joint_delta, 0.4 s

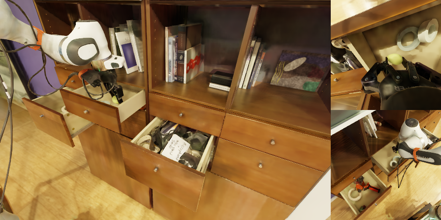R joints 3 -5 -5 -125 -4 133 14, 568 -33 -60, 19 -5 -98, 23 97 -1, 53. Camera 101 -595 320, 72 44 -53, 53 -85 2

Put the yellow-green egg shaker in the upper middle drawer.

R502510501478501545499460
